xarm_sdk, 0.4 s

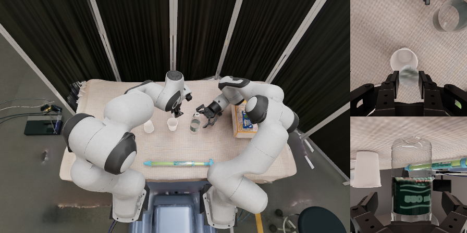R 424 -126 88, -64 72 -26, -74 -67 -1, 85. L 411 25 202, 0 -1 -100, -79 -62 0, 26. Camera -163 -2 1200, 48 2 -87, 6 -100 1
right.set_servo_cartesian([424.1, -126.2, 87.7, -178.7, 74.8, -46.9])
right.set_gripper_position(849)
left.set_servo_cartesian([410.6, 24.9, 202.4, 179.7, -0.3, -51.8])
left.set_gripper_position(264)

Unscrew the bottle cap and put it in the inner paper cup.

right.set_servo_cartesian([439.9, -147.3, 91.9, -180.4, 76.0, -47.5])
right.set_gripper_position(847)
left.set_servo_cartesian([413.0, 36.0, 140.4, 179.9, 0.2, -52.3])
left.set_gripper_position(0)
